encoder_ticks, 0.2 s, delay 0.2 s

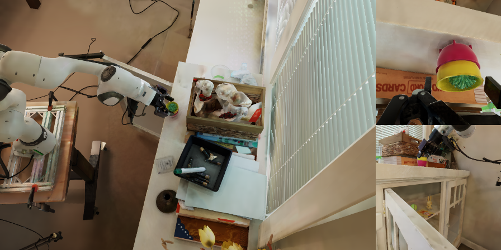R joints 2 5 -2 -118 -2 164 2, 723 2 57, 65 1 -76, -1 100 0, 72. Camera 759 -647 1150, 2 45 -89, 100 -4 1
2073,2104,2023,710,2021,3916,2072,72

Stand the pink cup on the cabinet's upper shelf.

2072,2106,2024,700,2022,3935,2071,80
